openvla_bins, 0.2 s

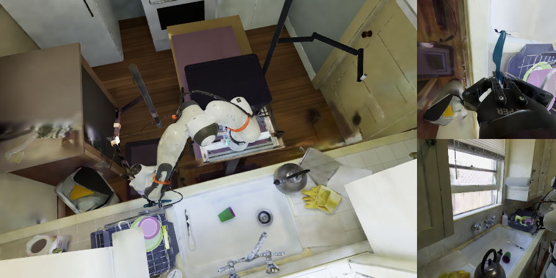R -328 383 1452, 10 68 73, 22 70 -68, 16. Camera 1552, 0 -36 -93

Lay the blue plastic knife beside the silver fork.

122 131 132 128 128 128 1
